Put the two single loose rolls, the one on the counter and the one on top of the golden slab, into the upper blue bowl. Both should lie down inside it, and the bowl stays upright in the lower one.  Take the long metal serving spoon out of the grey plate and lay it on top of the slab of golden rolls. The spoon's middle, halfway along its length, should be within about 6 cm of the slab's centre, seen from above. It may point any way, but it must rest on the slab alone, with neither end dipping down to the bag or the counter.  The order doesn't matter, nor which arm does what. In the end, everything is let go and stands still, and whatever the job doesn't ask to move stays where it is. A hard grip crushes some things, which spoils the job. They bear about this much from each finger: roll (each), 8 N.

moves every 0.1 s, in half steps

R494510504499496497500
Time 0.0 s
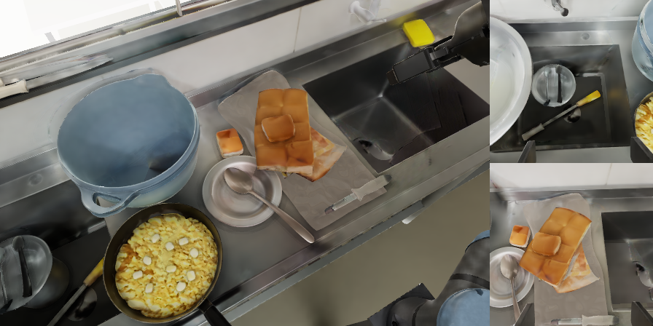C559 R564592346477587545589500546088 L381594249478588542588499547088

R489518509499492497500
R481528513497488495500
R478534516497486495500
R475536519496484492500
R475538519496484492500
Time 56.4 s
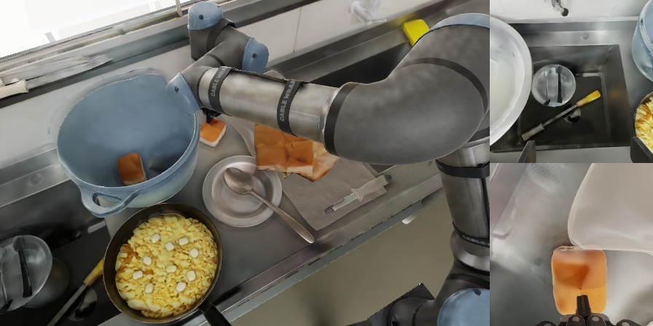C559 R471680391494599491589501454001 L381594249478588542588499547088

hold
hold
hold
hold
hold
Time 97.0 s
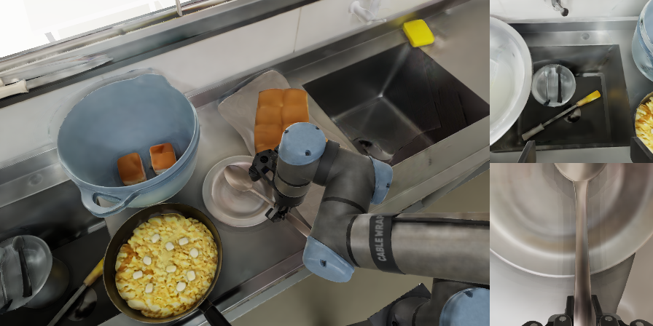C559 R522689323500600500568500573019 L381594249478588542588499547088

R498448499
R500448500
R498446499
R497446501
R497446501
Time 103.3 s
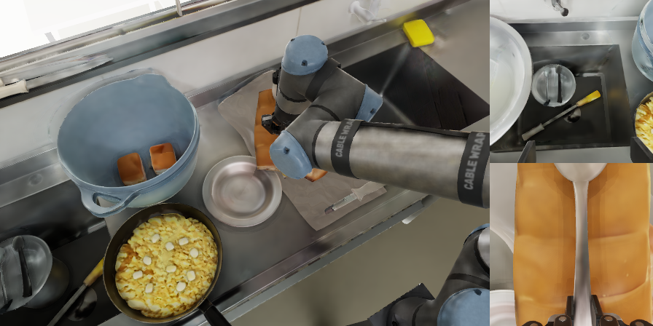C559 R523672370500599515600500498019 L381594249478588542588499547088

R501514503
R502514501
R502514501
R502512501
R502512501
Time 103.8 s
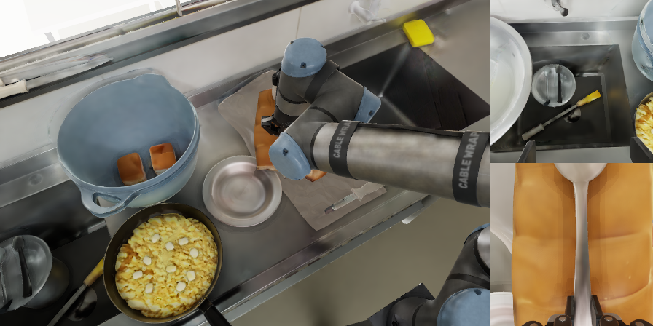C559 R523673371500599515600500498019 L381594249478588542588499547088

R504512501
R504512501
R504512501
R502514501
R502514501
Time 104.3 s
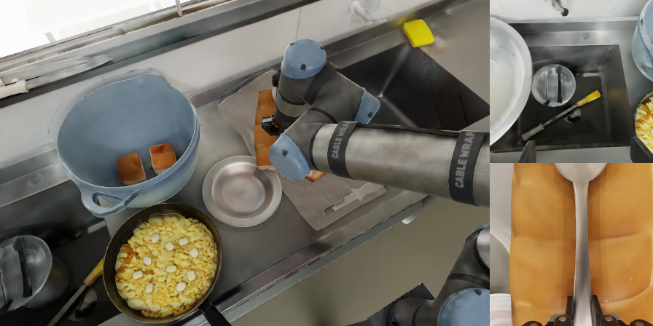C559 R523675371500599515600500498019 L381594249478588542588499547088

R502512501
R502510501
R502508501
R502506501
R502504501
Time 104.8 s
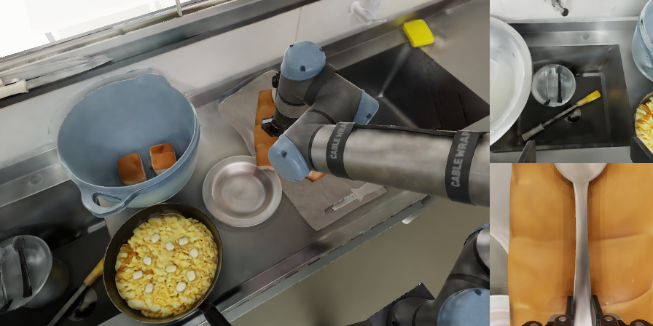C559 R523676371500599515600500498019 L381594249478588542588499547088

hold
hold
hold
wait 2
R500498500500500500524
R500498500500500500524
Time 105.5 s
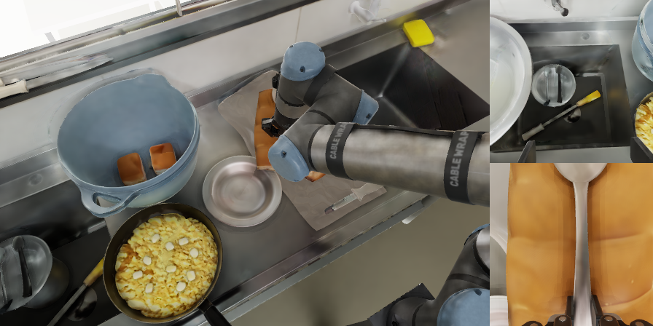C559 R524676371500599515600500498019 L381594249478588542588499547088

R500498500500500500524
R500498500500500500524
R500486500500500500523
R500474500500500500505
R498462499
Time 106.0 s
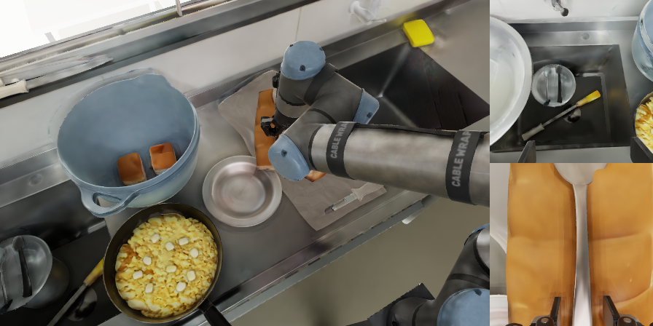C559 R524675371501599515600500498042 L381594249478588542588499547088

R498454499
R498450499
R497450501
R497448501
R497450501
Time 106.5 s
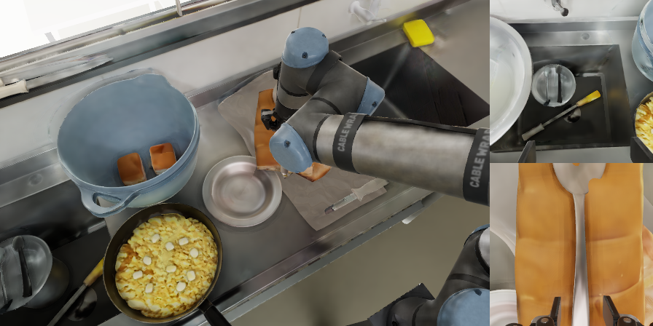C559 R524668371501599515600499498042 L381594249478588542588499547088

R500450500
R500450500
R500450500
R498450499
R498448499
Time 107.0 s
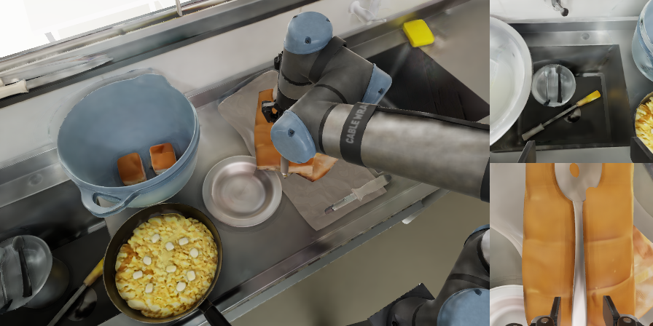C559 R524661371501599515600499498042 L381594249478588542588499547088

R497448501
R497448501
R497448501
R500460500
R500472500
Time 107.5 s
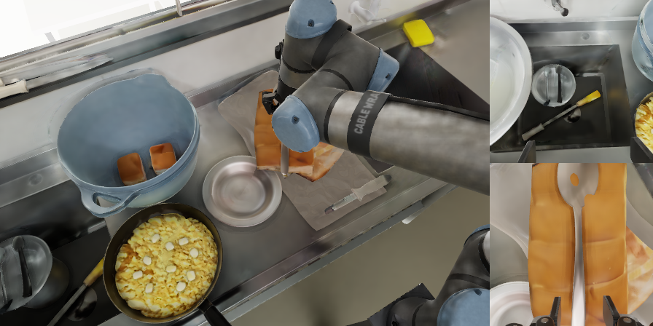C559 R524653371501599515600499498042 L381594249478588542588499547088

R500484500
R498492499
R498496499
hold
hold
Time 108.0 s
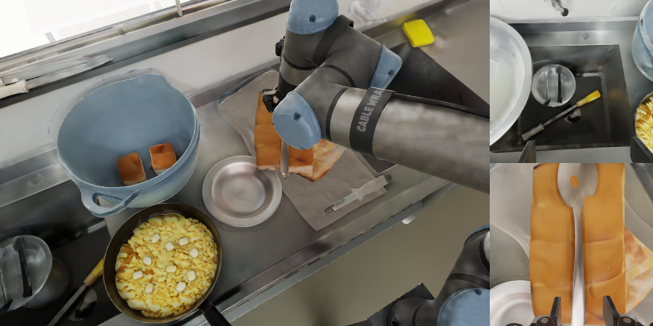C559 R524652371501599515600500498042 L381594249478588542588499547088

hold
hold
hold
hold
hold
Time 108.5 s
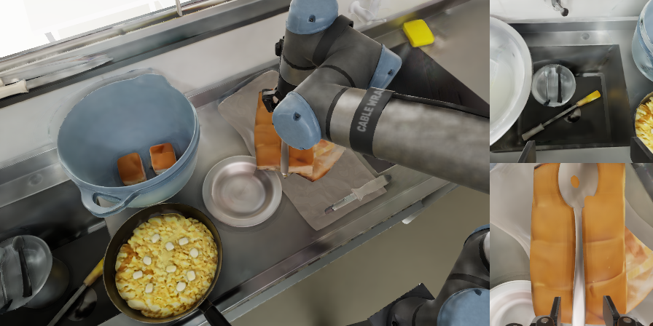C559 R523652371501599515600500498042 L381594249478588542588499547088

hold
hold
hold
hold
hold
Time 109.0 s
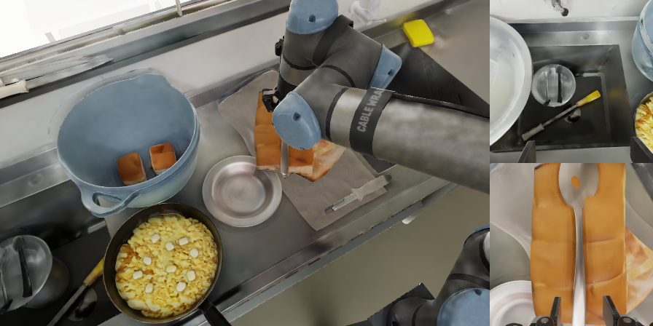C559 R523652371500599515600500498042 L381594249478588542588499547088

done
